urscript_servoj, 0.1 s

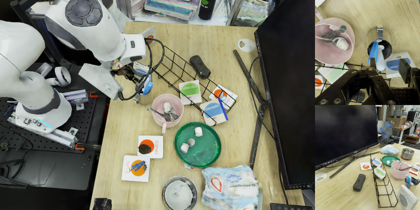R joints -25 -43 32 -166 46 129 -85, 338 63 208, 13 21 -97, -83 55 1, 41. Camera 456 -337 797, -3 46 -89, 100 7 0
servoj([-0.4365, -0.7444, 0.5593, -2.9053, 0.8003, 2.2474, -1.4806])
rq_move(137)

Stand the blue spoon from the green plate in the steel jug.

halt
